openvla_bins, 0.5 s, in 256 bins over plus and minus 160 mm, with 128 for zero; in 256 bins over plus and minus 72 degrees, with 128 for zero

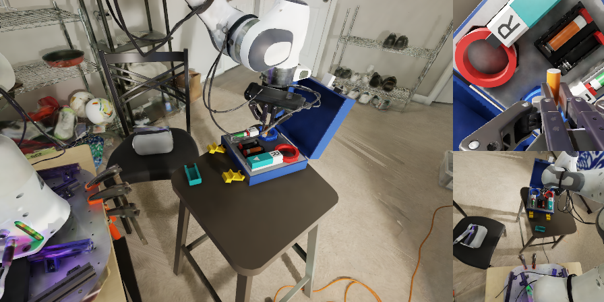R 127 -73 712, -4 70 71, -94 -27 21, 14. Camera 441, 3 -77 -64

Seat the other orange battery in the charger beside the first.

110 130 126 139 60 76 1
